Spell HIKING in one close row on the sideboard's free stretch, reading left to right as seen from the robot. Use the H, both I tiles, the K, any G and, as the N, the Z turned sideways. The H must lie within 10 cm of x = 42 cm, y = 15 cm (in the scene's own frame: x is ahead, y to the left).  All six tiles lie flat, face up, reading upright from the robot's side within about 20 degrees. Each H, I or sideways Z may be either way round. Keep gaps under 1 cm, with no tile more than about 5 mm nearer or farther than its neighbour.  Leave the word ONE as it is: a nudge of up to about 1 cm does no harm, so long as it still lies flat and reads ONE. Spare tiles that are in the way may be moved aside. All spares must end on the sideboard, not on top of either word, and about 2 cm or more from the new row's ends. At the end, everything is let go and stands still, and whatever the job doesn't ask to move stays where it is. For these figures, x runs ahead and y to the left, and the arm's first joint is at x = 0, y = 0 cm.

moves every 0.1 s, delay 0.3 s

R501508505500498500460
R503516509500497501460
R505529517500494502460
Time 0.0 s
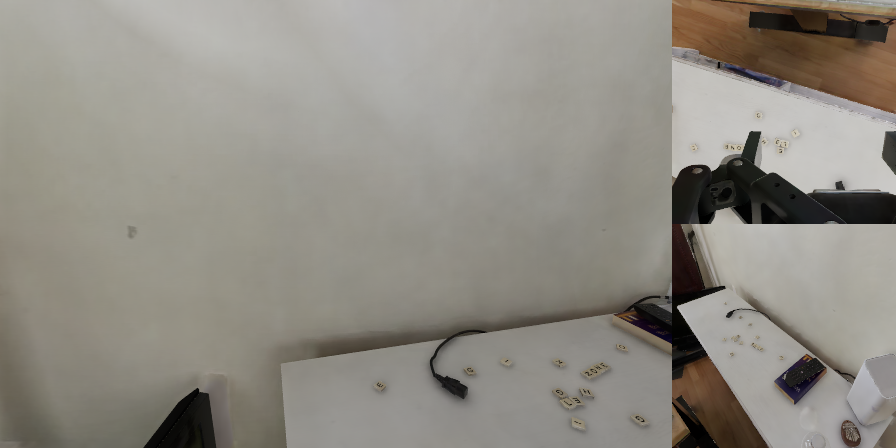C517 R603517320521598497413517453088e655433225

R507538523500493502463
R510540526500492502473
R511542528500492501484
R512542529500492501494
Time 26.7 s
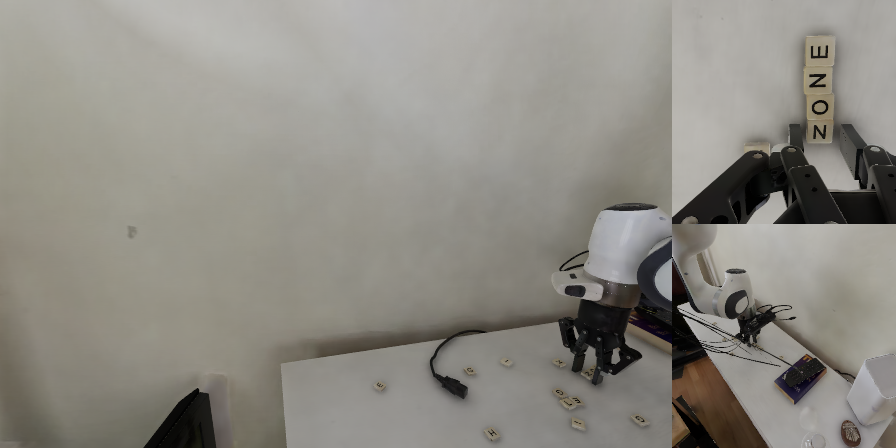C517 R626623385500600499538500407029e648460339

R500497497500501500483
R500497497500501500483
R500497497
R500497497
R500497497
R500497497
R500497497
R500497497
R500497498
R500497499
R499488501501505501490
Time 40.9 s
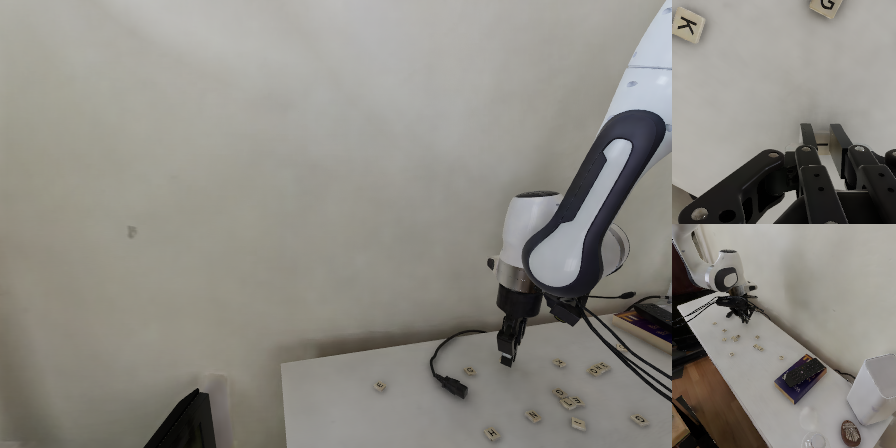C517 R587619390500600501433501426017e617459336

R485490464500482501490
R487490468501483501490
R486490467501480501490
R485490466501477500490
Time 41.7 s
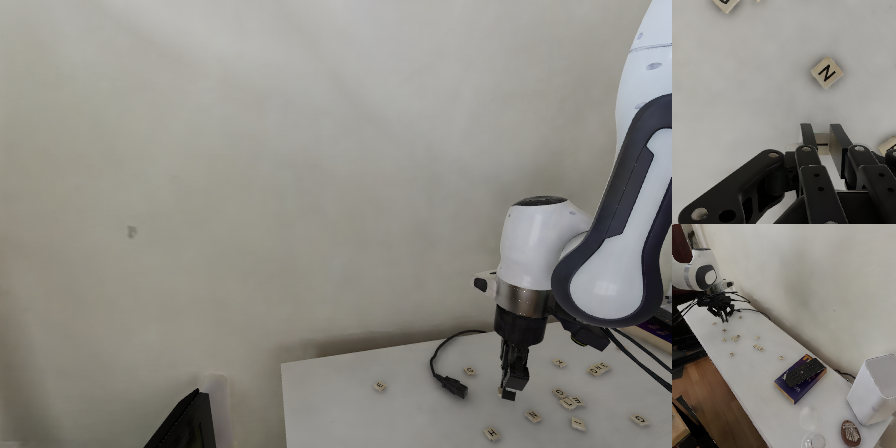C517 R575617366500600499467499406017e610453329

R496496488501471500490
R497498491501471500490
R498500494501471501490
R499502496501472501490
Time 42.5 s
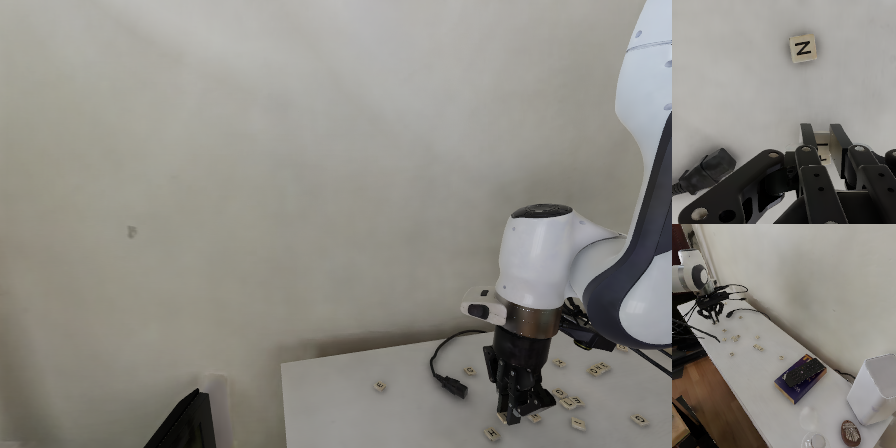C517 R570617355501600500523499403017e607452327

R498508505501495501490
R497505506501497501490
R497503506
R496501506
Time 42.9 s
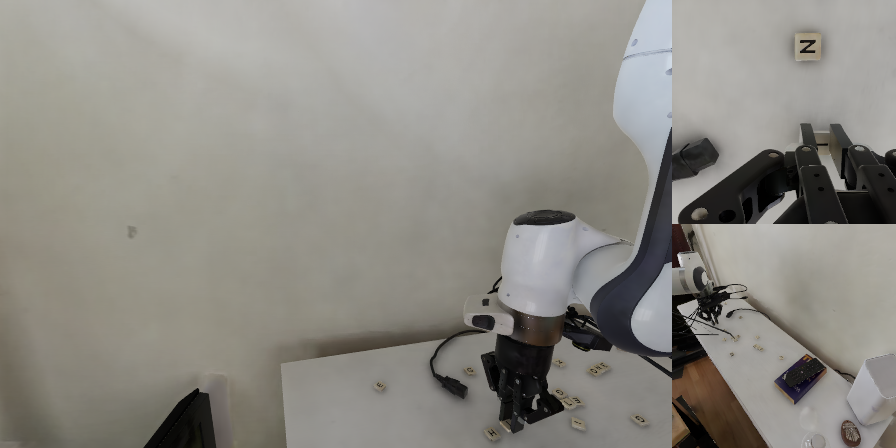C517 R571619354501600499535499406017e607453328

R497501506
R497501506
R498501505
R498502503
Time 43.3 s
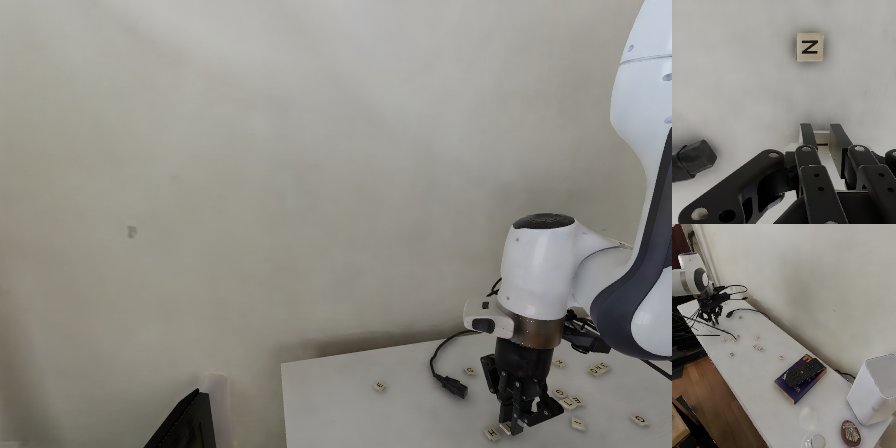C517 R570620354501600499536499407017e606454328

R499503502
R500504500
R500505500
R500505500
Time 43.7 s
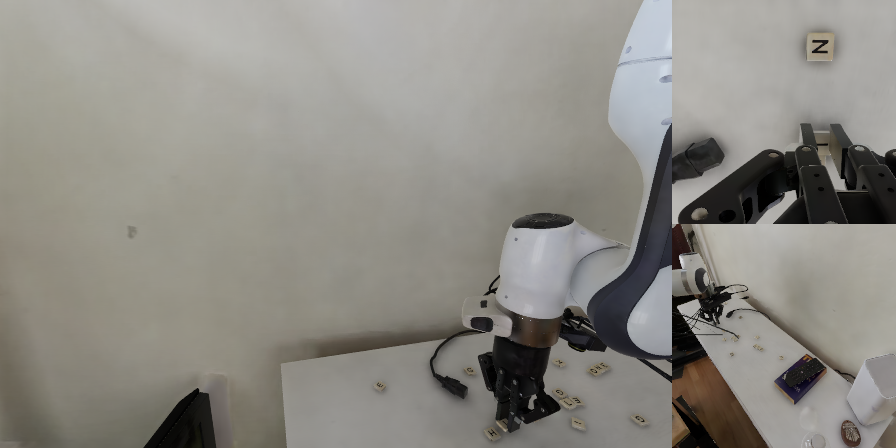C517 R570620355501600500537500407017e606455329

R500504500
R500504500
R500503500
R500502499
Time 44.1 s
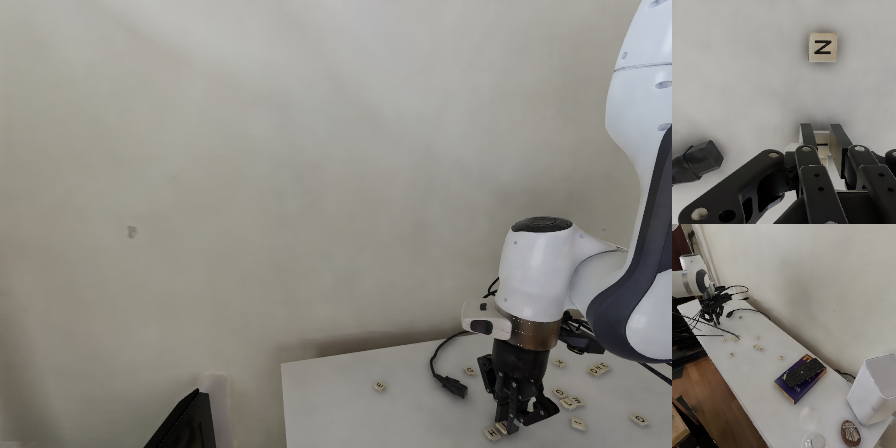C517 R570622355500600500538500407017e605456329

R500501499
hold
hold
hold
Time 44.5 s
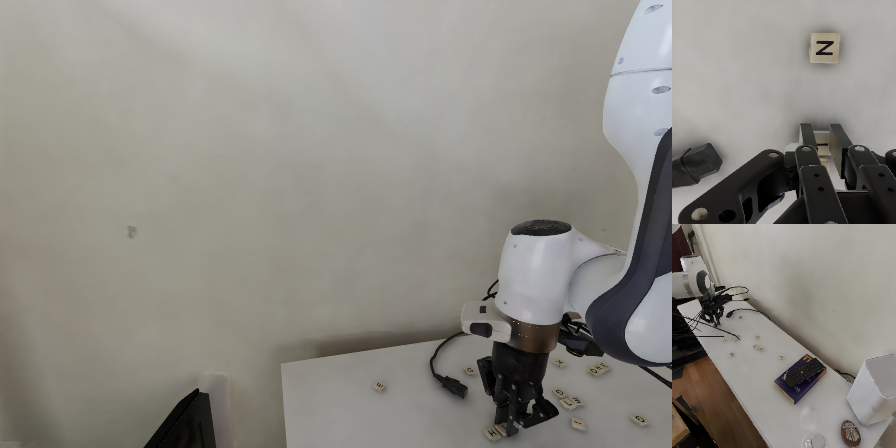C517 R570623355500600500538500407017e605457329

R500499500500501500520
R500499500500501500520
R500498500500501500520
R500497500500501500511
R500488500
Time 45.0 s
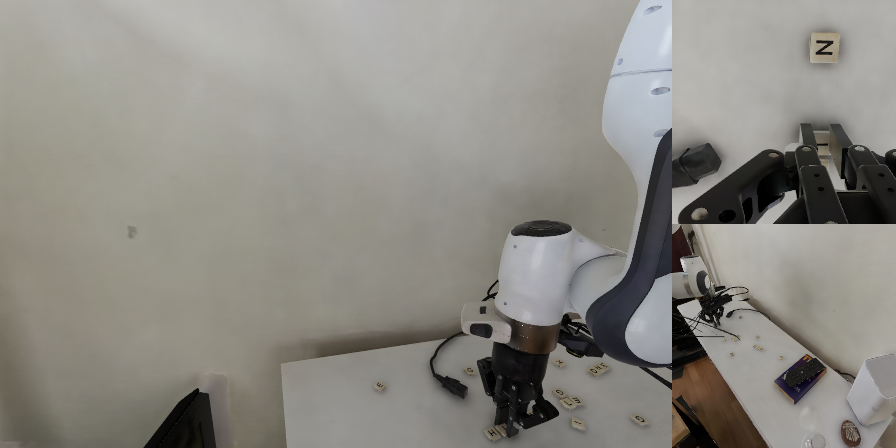C517 R570623355500600500538500407022e604457329

R500479500
R500468513500503500500
R501458524500504500500
R504463536499504499500
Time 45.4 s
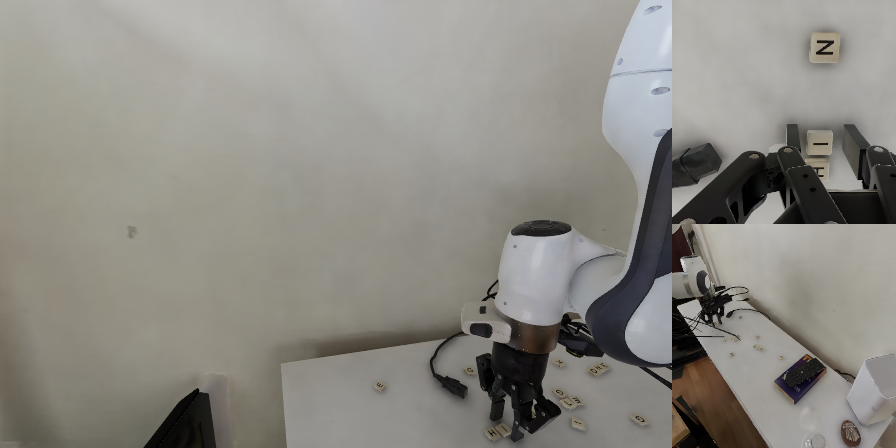C517 R570623356500600500538500407037e605457329

R506471544499504498500
R505483539498503498500
R502492535497503499500
R499497532497502499500
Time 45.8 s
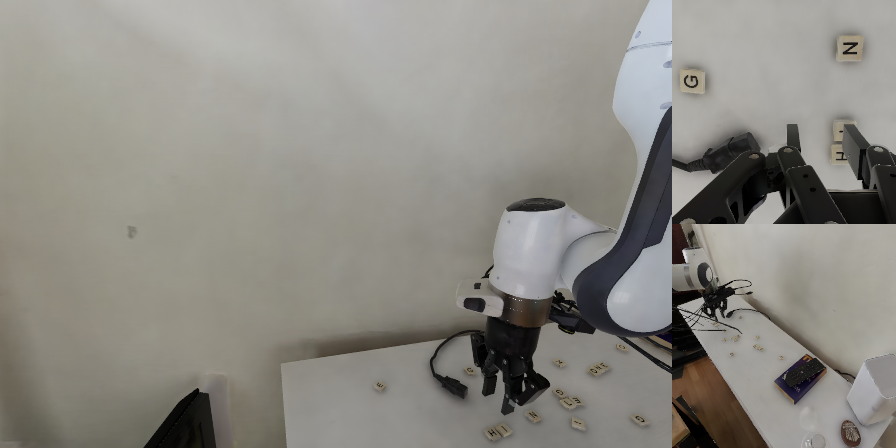C517 R569615364499600502535502406037e611453329

R497500529496503499500
R497503527496503500500
R496503523496503500500
R497504519496503500500
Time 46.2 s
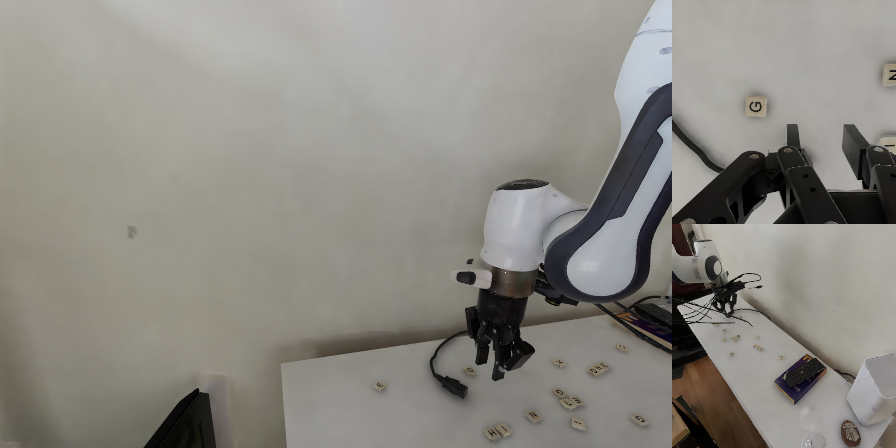C517 R570611375500600503532503405037e616452331

R497503510496502500500
R496502507496502500500
R496501505496503500500
R497501503496502500500
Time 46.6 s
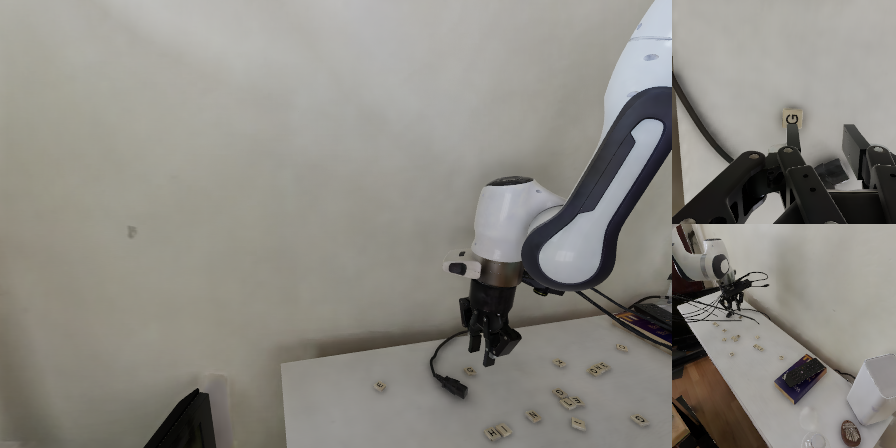C517 R570611385500600503528503404037e618455334

R497500503496502500500
R498500503496502500500
R498501502496501500500
R498503502496501500500
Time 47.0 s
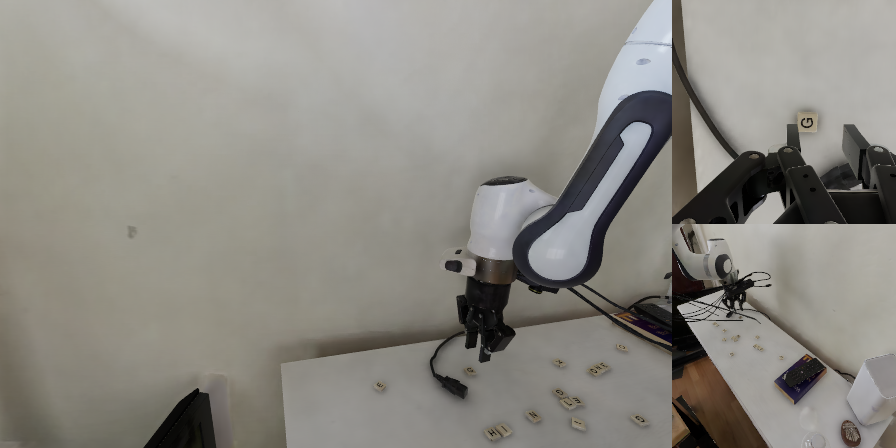C517 R570612388500600503526503404037e618456335

R498506499496500500500
R498508497496500500500
R498507496496500500500
R498504496496500500500
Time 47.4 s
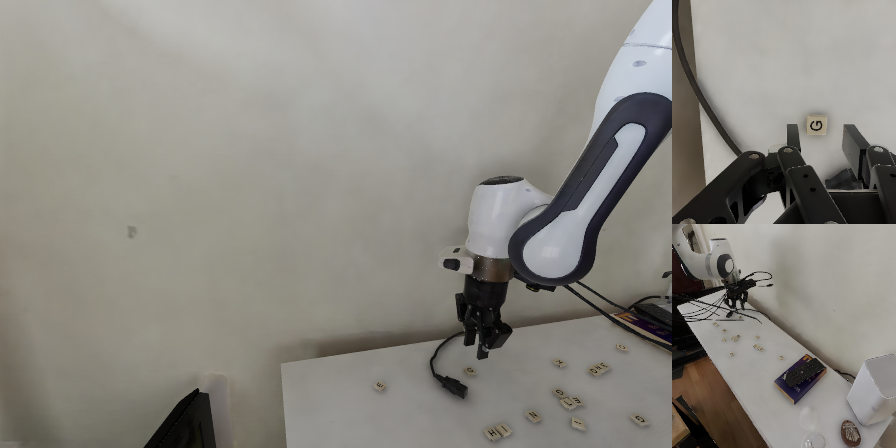C517 R570612390500600504525503403037e618457335

R498502496496500500500
R498500497496500500500
R498500496496500500500
R499499496496500500500
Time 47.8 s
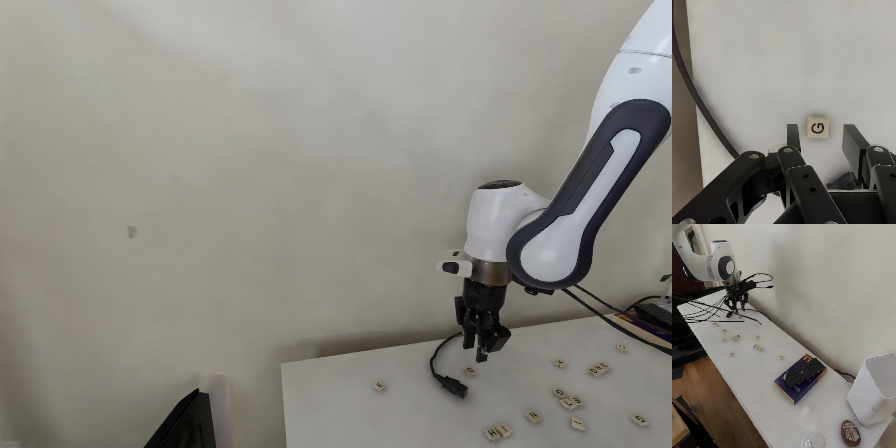C517 R570614390500600503525503403037e618459336

R498499496497500501500
R499500497
hold
hold
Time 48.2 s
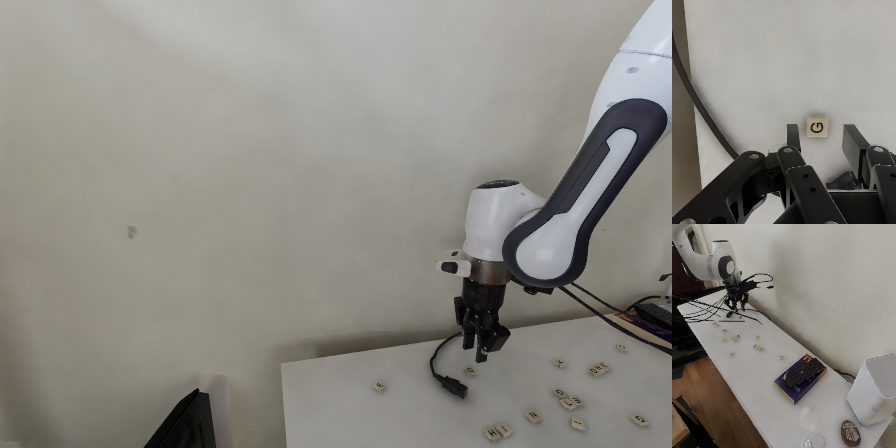C517 R569614390501600502525501403037e618459336

hold
hold
hold
hold
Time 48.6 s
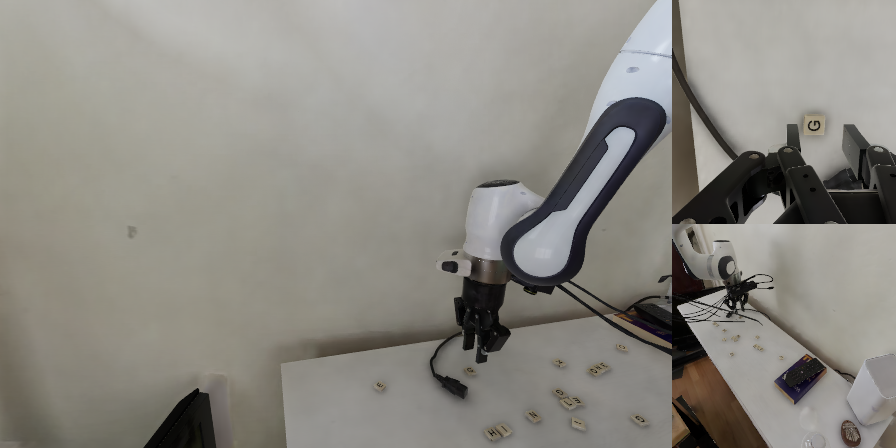C517 R569614389500600500525500403037e619459337

R500504500
R500508500
R501511500
R501513500
R500513502
R500512504
R500511505
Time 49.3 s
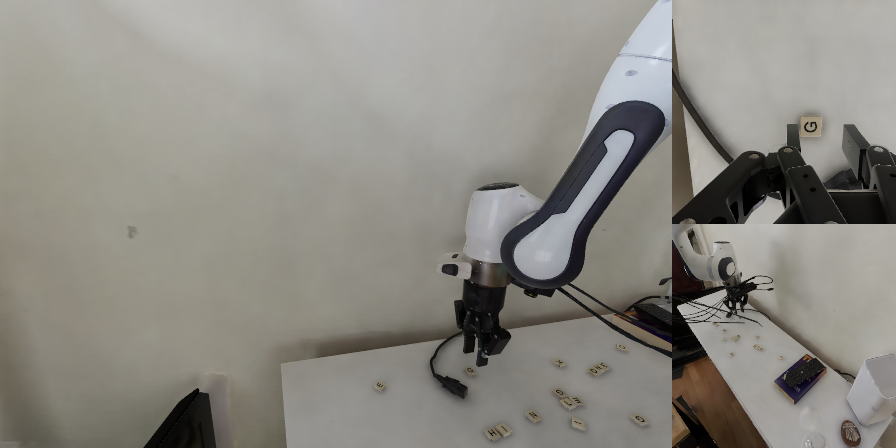C517 R569615388500600499525499403037e619460337

R500511506
R500511506
R500511506503499500500
R500510506503499500500
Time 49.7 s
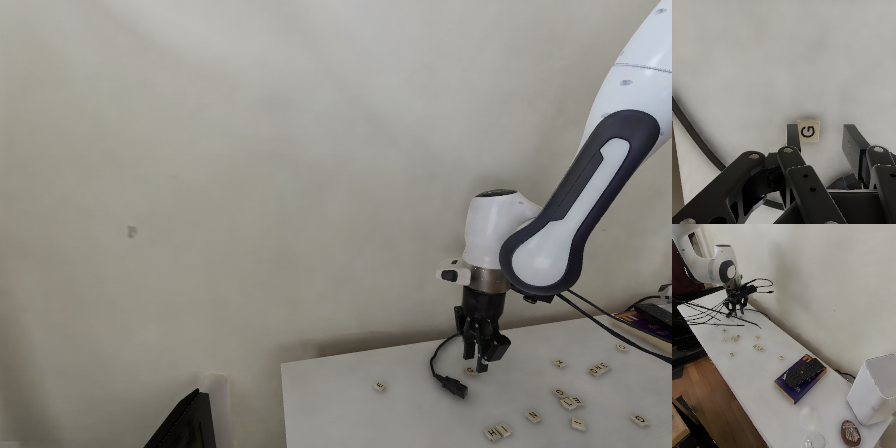C517 R569618387500600497525497403037e618462338

R500509506503499500500
R499508506503499500500
R500508506504499500500
R500507506504499500500
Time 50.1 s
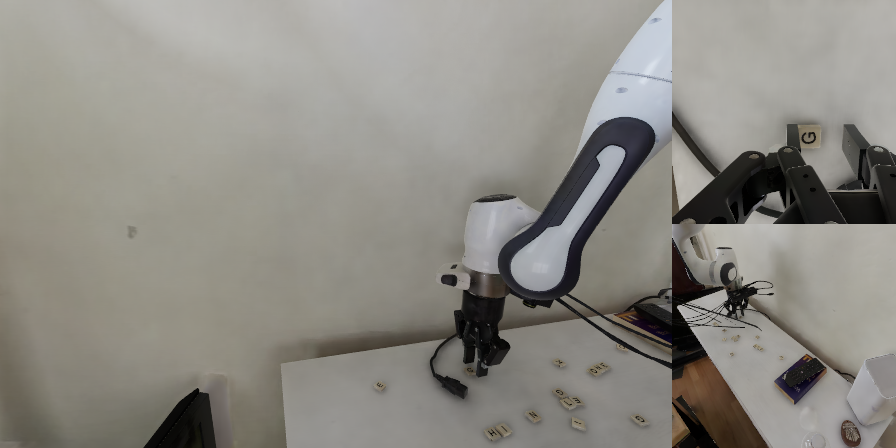C517 R569621387500600497524497403037e618464339

R500506506504499500500
R500505506503499500500
R500505506503499500500
R500504506503499500500
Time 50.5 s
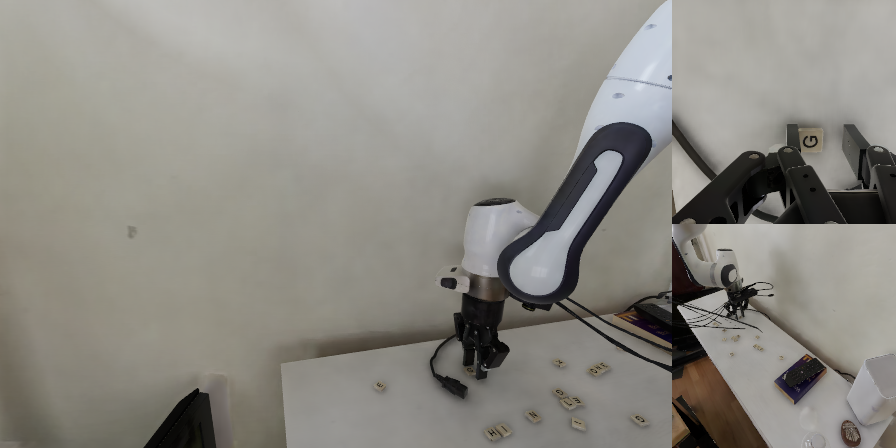C517 R569622387500600497524497403037e618465340

R500503506503499500500
R500503505503499500500
R500502505503499500500
R501502504503499500500
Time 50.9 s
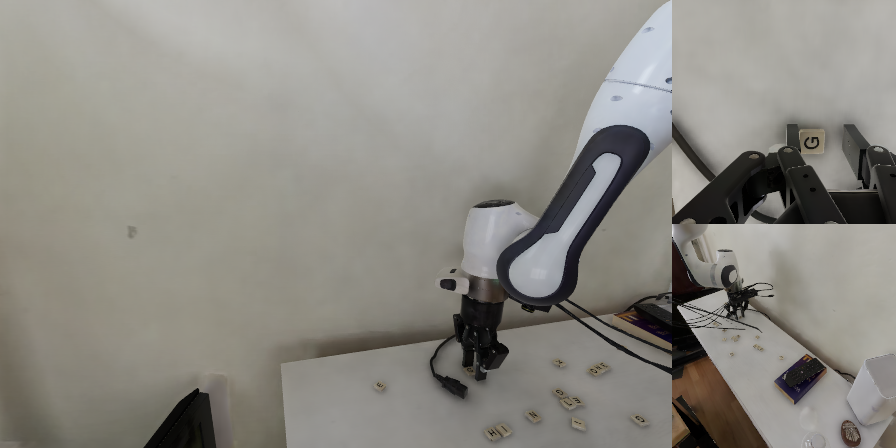C517 R569623388500600497524497403037e617466340

R501502503
R500501502
hold
hold
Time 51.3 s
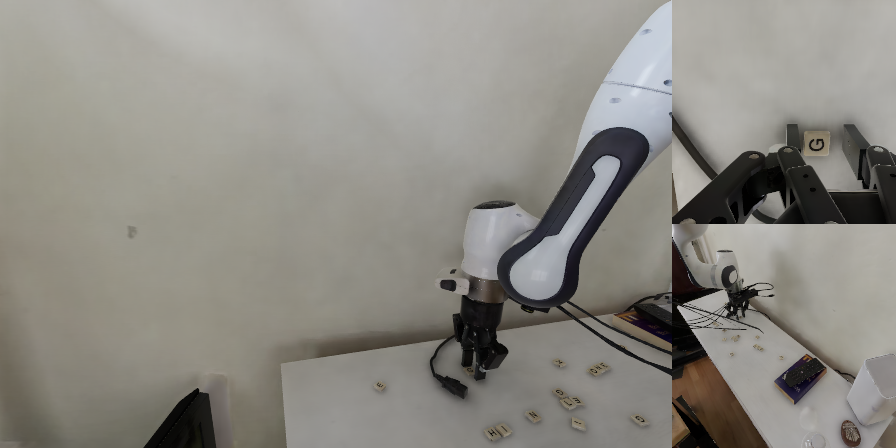C517 R569623389500600498525499403037e617466340

hold
hold
hold
R500499500500500500463
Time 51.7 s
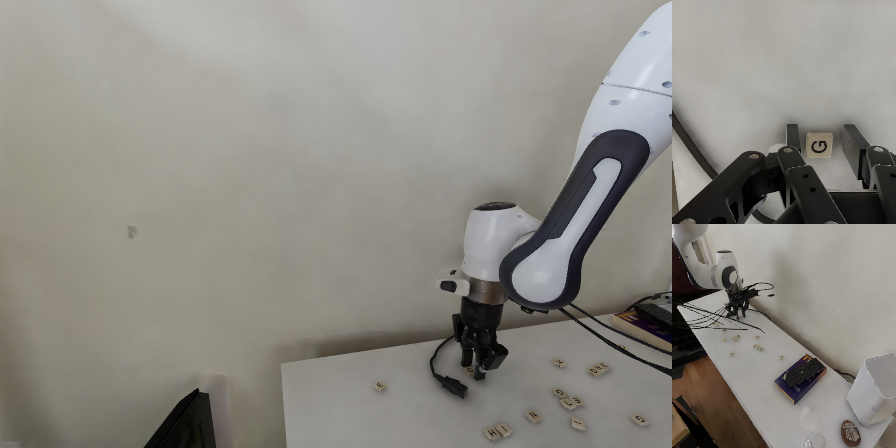C517 R569624389500600500526500403037e616467340

R500499500500500500463
R500499499500500500467
R501499498500500499477
R501497497500500499483
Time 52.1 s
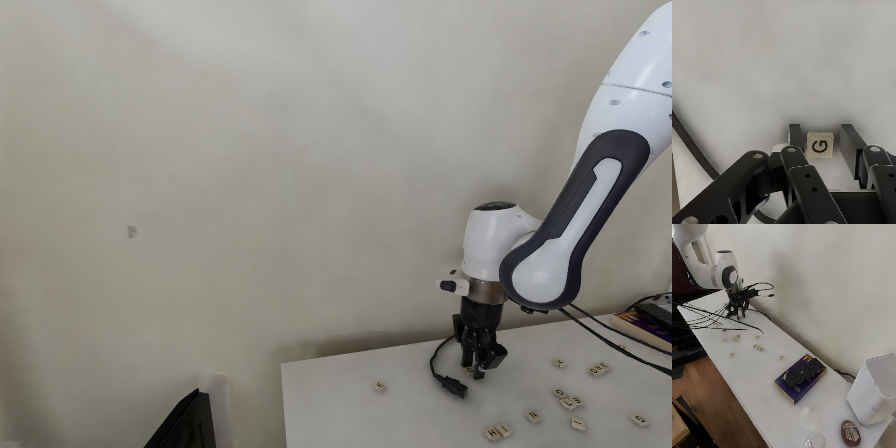C517 R569623389500600500525500403029e616467340

R502497497500500499483
R502488497500500500483
R502478497
R510465489500499500490
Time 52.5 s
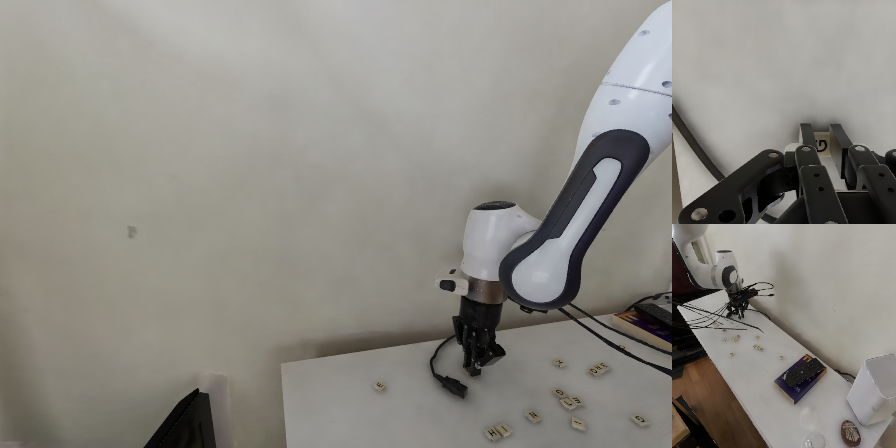C517 R569623389500600500525500403018e616467340

R518454478
R529459465498498499490
R536468455498497500490
R539478452498497500490
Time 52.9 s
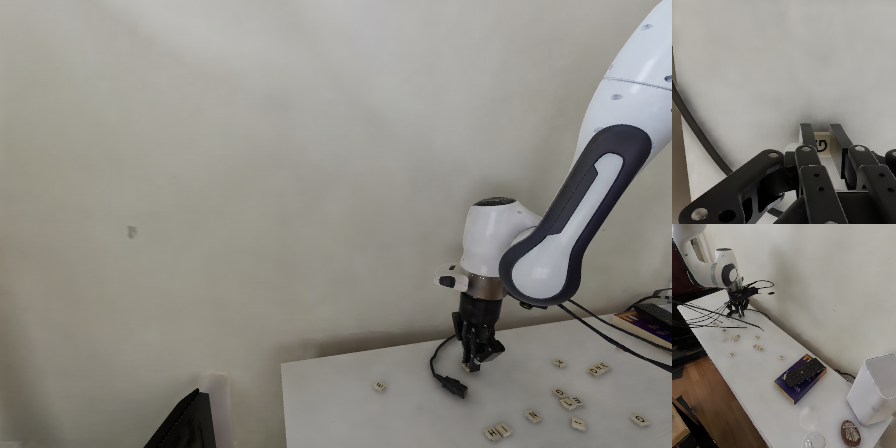C517 R569620390500600501525501403018e617464339

R540486450499496500490
R541489451499496500490
R537491456499497500490
R533492461499497500490
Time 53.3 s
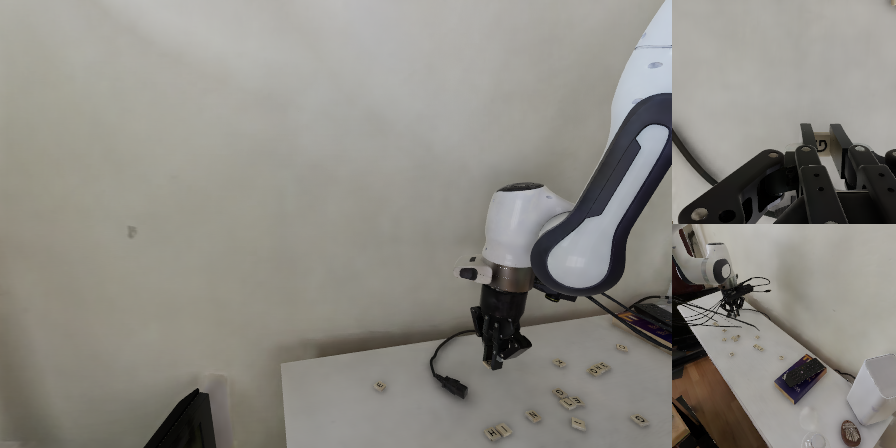C517 R575614383500600501527501404018e620456335

R526495469500497500490
R521498476500497500490
R515501482500497500490
R511503486500496499490
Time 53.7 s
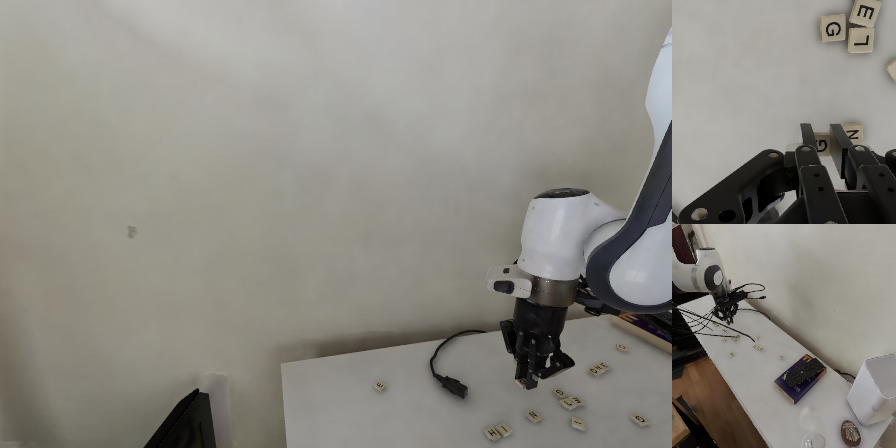C517 R586614370500600499531500405017e622451332

R507504490501496499490
R505506492500496500490
R503508493
R503509494
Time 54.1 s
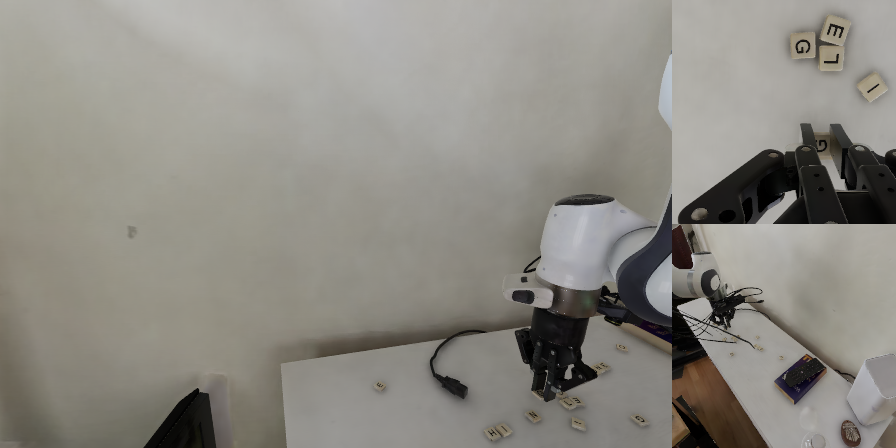C517 R591616366500600499533500406018e622451332

R503510496
R502510498
R501508499
R500506501
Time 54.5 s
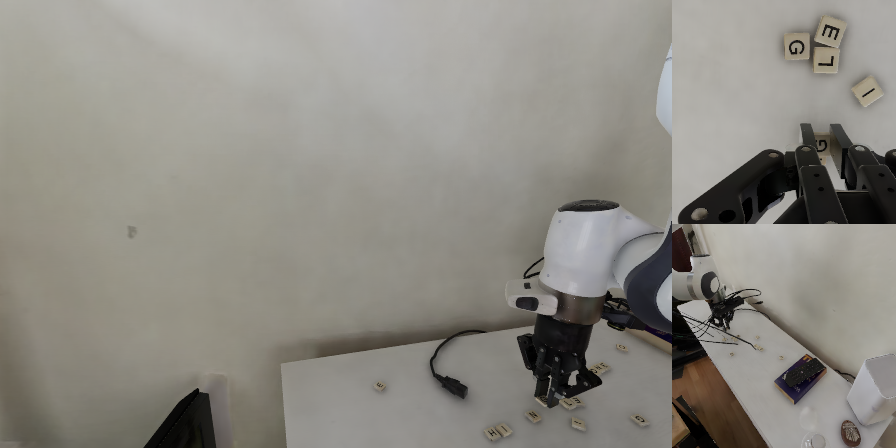C517 R592618364500600500536500407017e620452332

R500504501
R501502501
R501502501
hold
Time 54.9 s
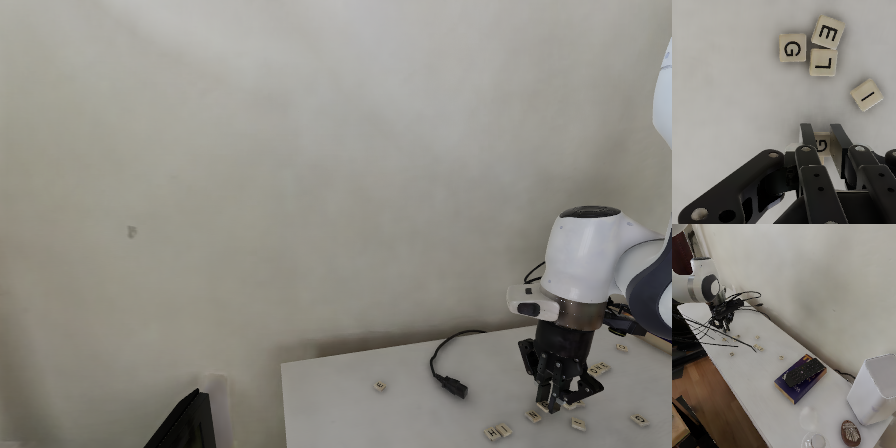C517 R592620364500600499536499407017e619453333

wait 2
R500503500
R500504500
R500505500
R500505500
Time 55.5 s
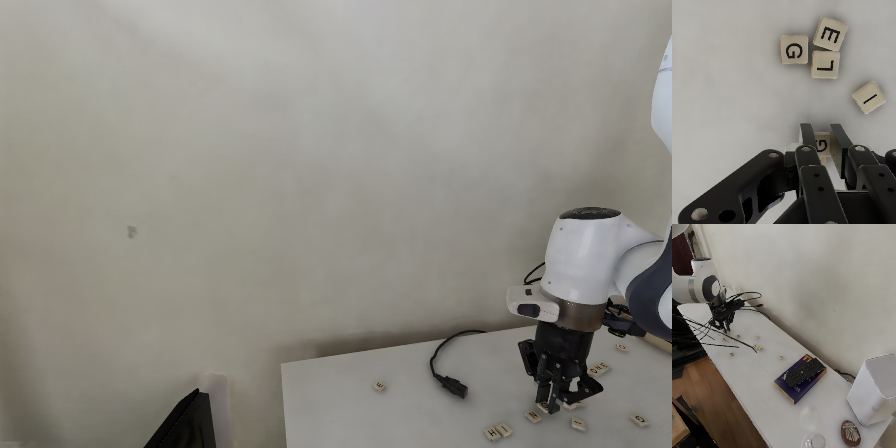C517 R592620364500600499537500407017e619454333

R500504500
R500504500
R500503500
R500503500
